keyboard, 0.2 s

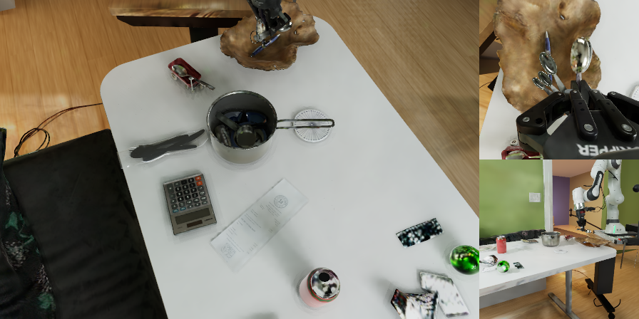R 89 679 747, 18 97 15, 68 -1 -73, 12. Camera 823, 1 89 46, 100 -1 0

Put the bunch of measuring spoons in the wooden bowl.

> d2 f20 w17 i3 e3 l1 x11
